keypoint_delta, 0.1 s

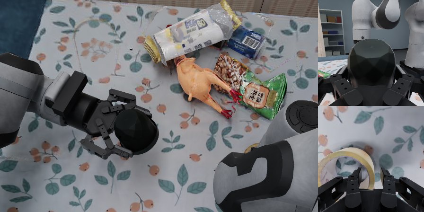R 223 852 257, 0 100 0, -24 0 -97, 36. L -41 733 322, 92 0 -40, -40 0 -92, 82. Camera 886, 0 88 47, 100 0 0

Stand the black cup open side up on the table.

R499482499501499505499499496 L500500500516500537484500463
